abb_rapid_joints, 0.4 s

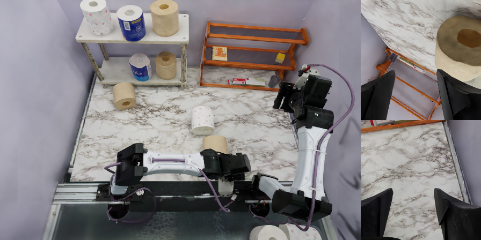R joints -16 62 78 -51 -2 -1, 286 -378 303, 78 -19 -59, -24 -97 0, 64. L joints -86 111 91 -38 -14 99, 113 -179 149, 29 -49 -82, 10 87 -49, 64. Camera -159 39 958, 49 -1 -87, -1 -100 0
T_ROB_R: MoveAbsJ [-16.1,62.3,77.8,-51.3,-1.9,-1.0], vmax, fine, tool0;
T_ROB_R: g_MoveTo 64.2;
T_ROB_L: MoveAbsJ [-86.0,110.5,91.0,-38.5,-14.4,98.8], vmax, fine, tool0;
T_ROB_L: g_MoveTo 64.2;

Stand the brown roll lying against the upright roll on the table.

T_ROB_R: g_MoveTo 63.8;
T_ROB_L: MoveAbsJ [-94.1,103.2,58.3,15.5,-31.8,88.6], vmax, fine, tool0;
T_ROB_L: g_MoveTo 63.6;
